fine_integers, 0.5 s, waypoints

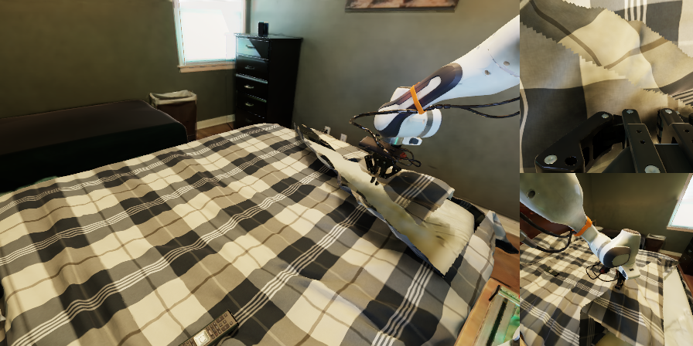R 516 -322 215, 3 2 -100, 100 0 3, 12. Camera 180 543 713, 65 -56 -52, -63 -78 5
51639,-32197,21518,22151,22223,537,1202

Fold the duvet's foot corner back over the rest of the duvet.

52921,-26179,14309,22211,22283,133,0
